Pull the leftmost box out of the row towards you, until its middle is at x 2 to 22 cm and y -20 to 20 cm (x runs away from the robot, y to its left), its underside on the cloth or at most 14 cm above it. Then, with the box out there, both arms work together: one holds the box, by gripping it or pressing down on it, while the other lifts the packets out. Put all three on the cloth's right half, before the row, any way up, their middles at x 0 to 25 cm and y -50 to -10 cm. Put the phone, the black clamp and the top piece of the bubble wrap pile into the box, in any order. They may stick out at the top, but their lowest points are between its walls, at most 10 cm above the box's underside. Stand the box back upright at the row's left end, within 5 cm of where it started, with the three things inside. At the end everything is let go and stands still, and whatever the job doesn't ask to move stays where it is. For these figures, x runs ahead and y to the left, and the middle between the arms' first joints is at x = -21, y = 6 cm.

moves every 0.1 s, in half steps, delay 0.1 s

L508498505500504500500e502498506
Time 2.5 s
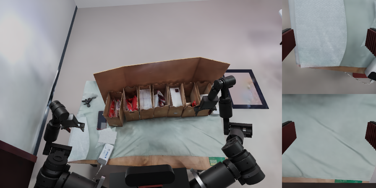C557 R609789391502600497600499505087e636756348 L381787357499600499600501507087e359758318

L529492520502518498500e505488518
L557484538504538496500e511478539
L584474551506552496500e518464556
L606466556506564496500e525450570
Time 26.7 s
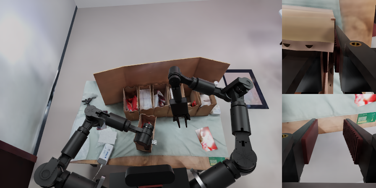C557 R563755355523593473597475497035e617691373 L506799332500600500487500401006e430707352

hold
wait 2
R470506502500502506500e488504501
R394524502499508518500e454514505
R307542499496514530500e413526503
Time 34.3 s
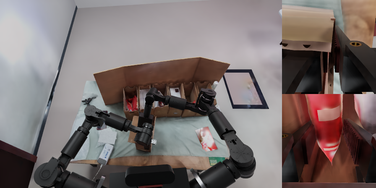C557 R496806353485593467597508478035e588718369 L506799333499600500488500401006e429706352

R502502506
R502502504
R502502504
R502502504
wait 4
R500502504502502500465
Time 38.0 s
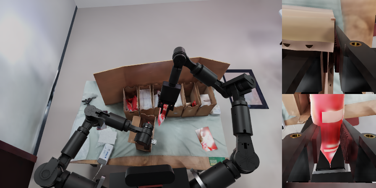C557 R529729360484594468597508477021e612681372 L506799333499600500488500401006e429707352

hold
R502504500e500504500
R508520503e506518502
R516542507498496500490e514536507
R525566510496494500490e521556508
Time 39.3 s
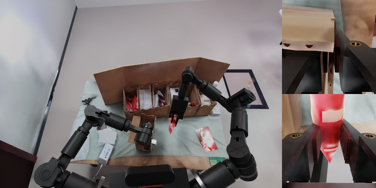C557 R555777363489592463599507488021e634719368 L506799333499600500488500401006e429707352

R596610483501496492490e570572449
R596600479503496492490e568560447
R592586479503496492490e564548447
R584572478503496492490e556536452
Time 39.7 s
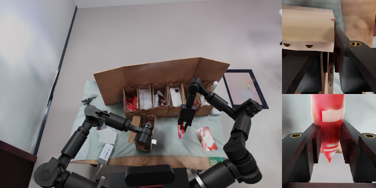C557 R574797360495593465600503492021e646731359 L506799333499600500488500401006e429707352

R570558479503498492490e543526459
R553542484500498494490e532518468
R533524490e517510481
R512508495e507504492
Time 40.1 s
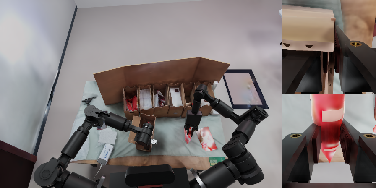C557 R585806357499594465600499494021e653736352 L506799333499600500488500401006e429707352

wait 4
R500502500
R500504500
R500504500
R500506500
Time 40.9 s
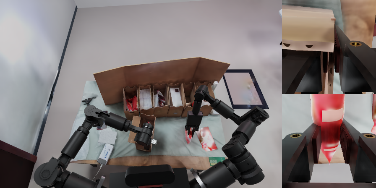C557 R585807357499594466600499494021e654736351 L506799333499600500488500401006e429707352

R500506500
R500506500
R500504500
R500504500
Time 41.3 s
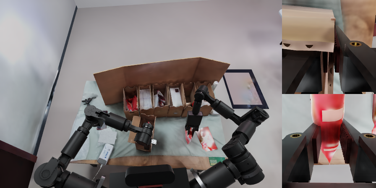C557 R585808357499594466600499494021e654737351 L506799333499600500488500401006e429707352

R500506500
R500506500
R500500500
hold
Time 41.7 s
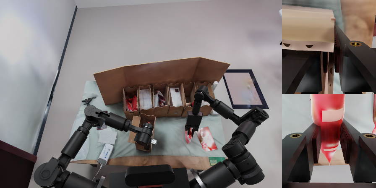C557 R585808357499594466600499494021e654737351 L506799333499600500488500401006e429707352

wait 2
R500502500500500500536
R500502500500500500536
R500500500500500500532
R500500500500500500513
hold
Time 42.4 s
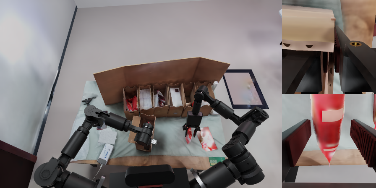C557 R585808357499594466600499494055e654737351 L506799333499600500488500401006e429707352

hold
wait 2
R500484500
R500468500
R492436501
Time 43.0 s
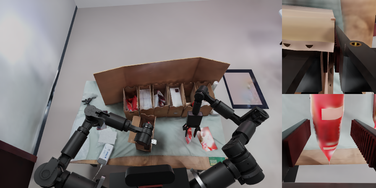C557 R585806357499594465600499494055e653736352 L506799333499600500488500401006e429707352

R484412503
R459408507504500498500
R439414507508500497500
R427416507508498499500
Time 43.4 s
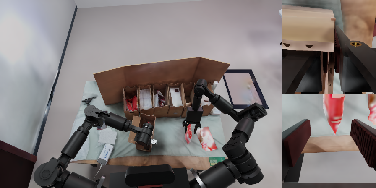C557 R580790358500594467600497492055e647732358 L506799333499600500488500401006e429707352

R427416507506498498500
R425416506506498498500
R425416506508498499500
R427418507508498499500
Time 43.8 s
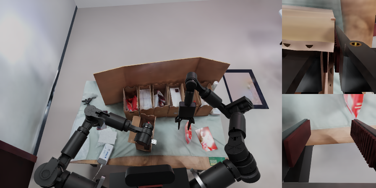C557 R564772359502596472599495491055e627725368 L506799333499600500488500401006e429707352

R429420507506498496500e413436532
R446442504e442440522
R464460503
R484480503
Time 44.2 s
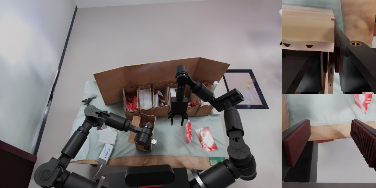C557 R553760360504597475599493492055e614717373 L506799333499600500488500401006e429707352

R494492502
hold
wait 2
R486502501e490500501
R444504502500502504500e460498501
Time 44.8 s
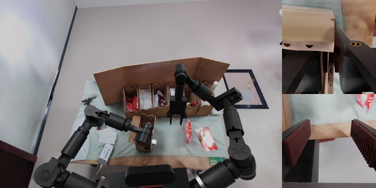C557 R552759360504597474599493492055e609715373 L506799333499600500488500401006e429707352

R394510502498504506500e422496498
R358516499e388490492
R346524494e371482482
R352530491502500496500e370476472
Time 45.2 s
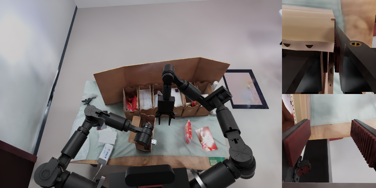C557 R530761360501596473599496490055e596714372 L506799333499600500488500401006e429707352

R373534488507500492500e380472467
R405530489509498493500e404476467
R444520492506498494500e442484476
R476508496e475492490
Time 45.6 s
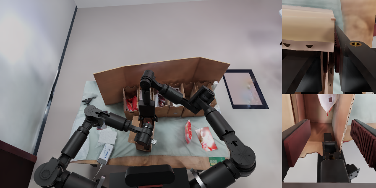C557 R506768358506597477599492490055e575710366 L506799333499600500488500401006e429707352

R494502498
hold
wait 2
R500508498
R498516494
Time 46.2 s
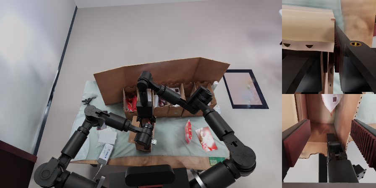C557 R506768358506597478599492490055e572709365 L506799333499600500488500401006e429707352

R497522492498502500500
R497526490
R499528490496502502500
R499528490
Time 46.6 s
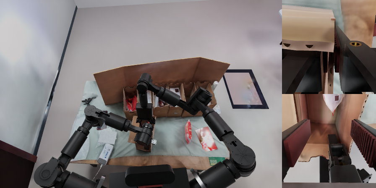C557 R505774357505597477599492489055e573712365 L506799333499600500488500401006e429707352

R503528488
R507526488498502500500
R511524489
R513524491
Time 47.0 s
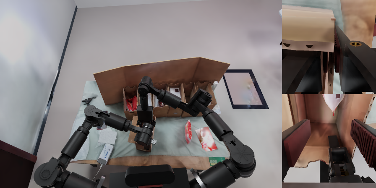C557 R506778355505597475599492488055e575716365 L506799333499600500488500401006e429707352

R515524491498500500500
R515524489
R509524491
R503524490498500500500
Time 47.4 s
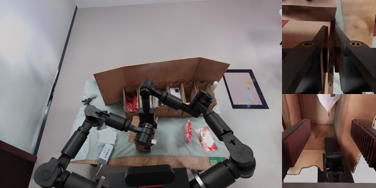C557 R508783353505597475599492488055e577720365 L506799333499600500488500401006e429707352

R491522491
R483520493498500500500
R478520494
R478520494498500500500
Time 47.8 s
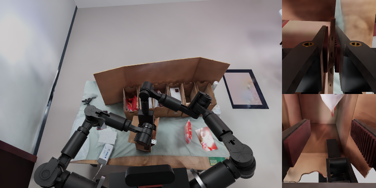C557 R506788351505596473599492488055e576722364 L506799333499600500488500401006e429707352

R486522493
R493524491
R499526492
R501528490
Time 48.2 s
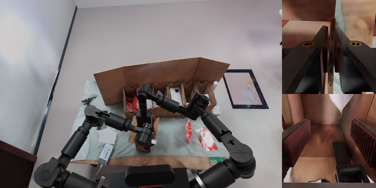C557 R504792350505596473599491488055e575724363 L506799333499600500488500401006e429707352

R502530494
R504530496
R504530498
R504528498
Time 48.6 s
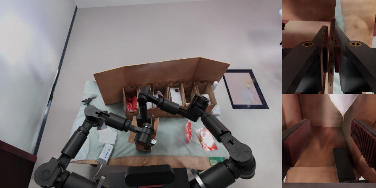C557 R504798349505596473599491488055e576727362 L506799333499600500488500401006e429707352

R504526504
R505524510502500500500
R507520517506500500500
R506516521508500499500
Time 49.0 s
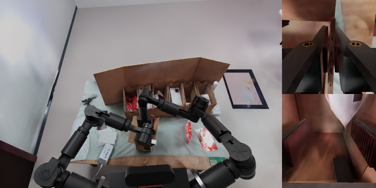C557 R505803351505597474599492488055e577729362 L506799333499600500488500401006e429707352

R503508516
R503504514504500500500
R503502518506500500500
R503502518
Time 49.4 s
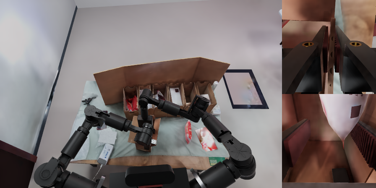C557 R506805354505597477599492487055e578729362 L506799333500600500488500401006e429707352

R503502518504500498500
R501502518506500498500
R501500516
R501500512504500500500
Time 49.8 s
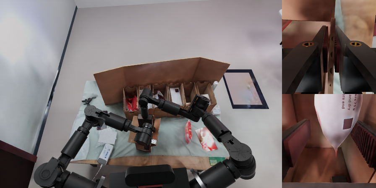C557 R506805357506598481599491487055e578728362 L506799333500600500488500401006e429707352

R501500512
R501500512504500498500
R501500512
R501500510504500500500
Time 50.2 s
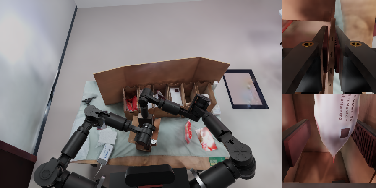C557 R507805360507598483599491487055e578727363 L506799333500600500488500401006e429707352

R501500508
R499500508
R500500506502500498500
R500500506
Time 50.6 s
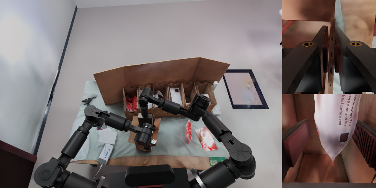C557 R507805362507599485599491487055e578727363 L506799333500600500488500401006e429707352

R500500506
R502500506502500500500
R502500504
R500500504
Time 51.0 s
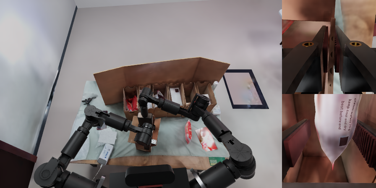C557 R507805362507599486599491487055e578726363 L506799333500600500488500401006e429707352

R500500506502500500500
R502500506
R502500504
R500500504502500500500
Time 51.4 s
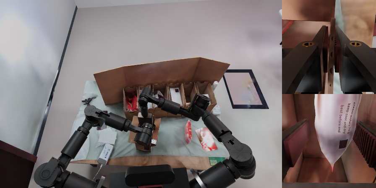C557 R507805363507599487599491487055e578726363 L506799333500600500488500401006e429707352

R500500506
R500500506
R500500504502500500500
hold
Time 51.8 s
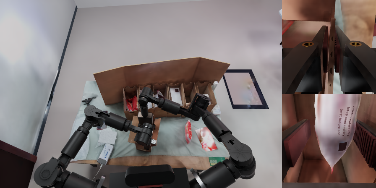C557 R507805364507599488599491487055e578726363 L506799333500600500488500401006e429707352

hold
hold
hold
R500500500500500500495
R500500502500500500495
